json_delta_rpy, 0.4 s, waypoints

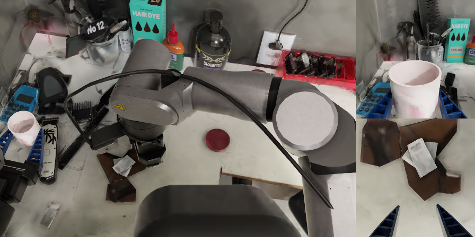R 372 49 46, -1 -1 -100, 96 28 -1, 48. L 394 303 107, 97 -22 0, -22 -97 1, 53. Camera -1 10 857, 49 -2 -87, -2 -100 1

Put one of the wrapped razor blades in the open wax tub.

{"right": {"position": {"x": -16.2, "y": 53.1, "z": 2.4}, "rotation": {"roll": 0.4, "pitch": -0.2, "yaw": 17.0}, "grip": 0.43}, "left": {"position": {"x": 0.1, "y": 6.6, "z": -0.4}, "rotation": {"roll": 0.3, "pitch": -0.1, "yaw": 0.5}, "grip": 0.11}}
